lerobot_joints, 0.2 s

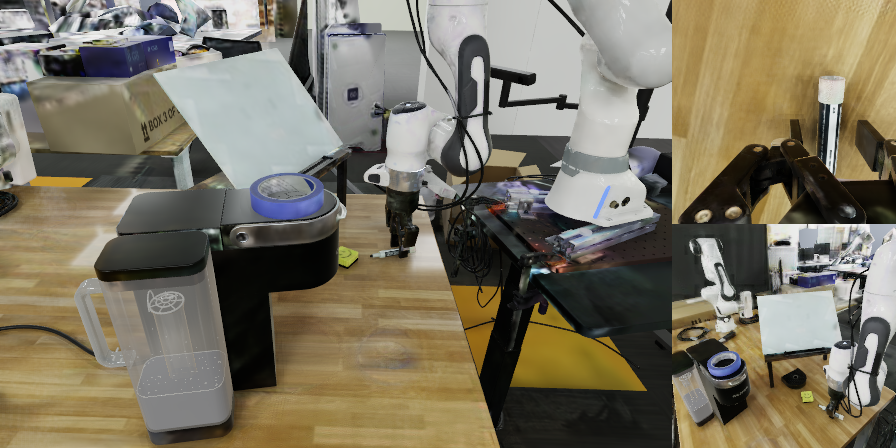R joints -14 37 0 -145 -20 181 -2, 398 -68 18, -2 1 -100, -12 99 1, 47. Camera 703 781 590, -15 -86 -49, -99 17 1
{"j1.pos": -14.2, "j2.pos": 36.7, "j3.pos": -0.1, "j4.pos": -145.4, "j5.pos": -20.2, "j6.pos": 181.4, "j7.pos": -2.0, "grip.pos": 53}

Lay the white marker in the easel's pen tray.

{"j1.pos": -13.9, "j2.pos": 37.0, "j3.pos": -0.3, "j4.pos": -145.3, "j5.pos": -20.2, "j6.pos": 182.3, "j7.pos": -1.8, "grip.pos": 53}
